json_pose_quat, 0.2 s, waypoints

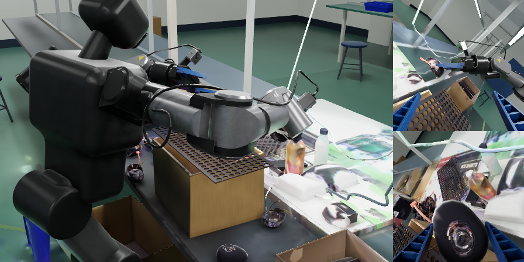R 447 -339 316, 73 48 -49, 13 -80 -59, 70. L 393 -87 414, 14 -99 0, -71 -10 70, 100. Camera -689 -1035 844, 68 63 -38, 68 -73 0
{"right": {"position": [0.447, -0.339, 0.316], "rotation": [0.310, -0.861, 0.066, -0.398], "gripper": 0.070}, "left": {"position": [0.393, -0.087, 0.414], "rotation": [0.631, 0.667, -0.229, 0.322], "gripper": 0.100}}

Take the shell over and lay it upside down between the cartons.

{"right": {"position": [0.453, -0.354, 0.318], "rotation": [0.276, -0.872, 0.050, -0.401], "gripper": 0.029}, "left": {"rotation": [0.632, 0.667, -0.229, 0.321], "gripper": 0.101}}
